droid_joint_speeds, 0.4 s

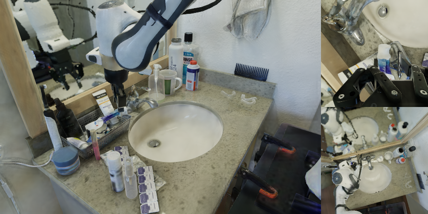R joints 12 32 2 -106 -16 145 -36, 663 145 112, 17 -10 -98, -86 47 -20, 54. Camera 112 573 503, 55 -66 -51, -77 -64 -1

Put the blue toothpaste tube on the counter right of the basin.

[-0.01, 0.00, 0.01, -0.01, 0.01, 0.02, -0.02, 0.39]
